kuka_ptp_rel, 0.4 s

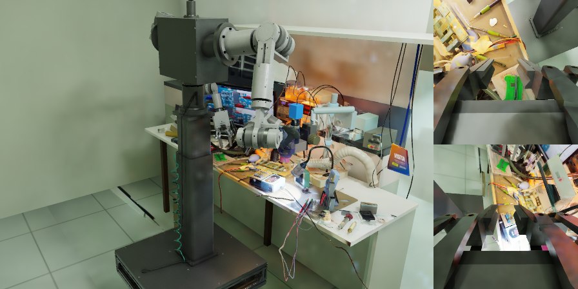R joints 69 -88 -102 -112 30 48 -69, 297 -123 229, 39 59 -71, 92 -15 37, 29. L joints 16 57 50 -104 -11 19 -34, 410 219 128, 0 -34 -94, -91 39 -14, 40. Torso joints 176. Base. Camera -887 -1461 907, 55 76 -34, 81 -59 0

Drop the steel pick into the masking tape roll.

R: GRIP(30.3)
L: GRIP(42.3)
SET_base({forward 5.3, left -12.1, turn_left 0.00})
